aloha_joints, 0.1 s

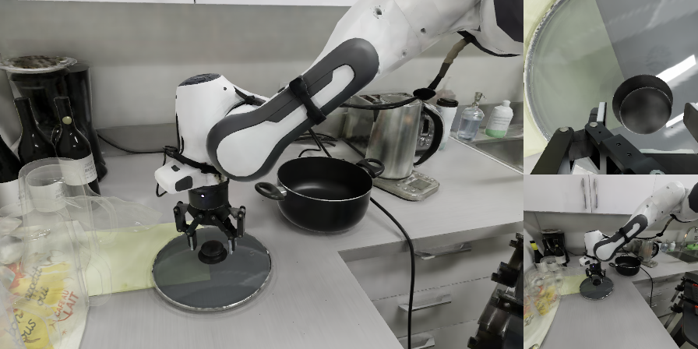R joints 12 62 15 -71 -18 130 -90, 680 284 52, -1 -1 -100, -85 -52 2, 73. Camera 256 654 515, 56 -69 -46, -77 -64 2
[0.209, 1.074, 0.263, -1.245, -0.305, 2.270, -1.578, 0.83]

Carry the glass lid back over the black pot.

[0.208, 1.083, 0.264, -1.240, -0.306, 2.290, -1.580, 0.36]
